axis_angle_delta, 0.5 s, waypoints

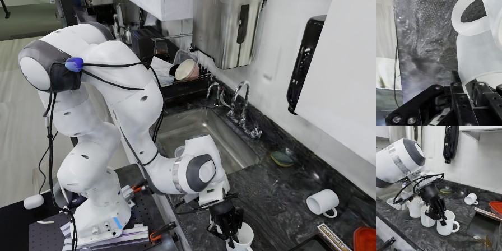R 310 -345 226, 8 -58 -81, 99 16 -2, 9. Camera 17 -608 949, 36 71 -61, 89 -45 1

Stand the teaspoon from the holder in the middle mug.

position: -0.1 -0.1 0.1; rotation: -0.44 -0.87 -0.22 0.7; gripper: 2.2
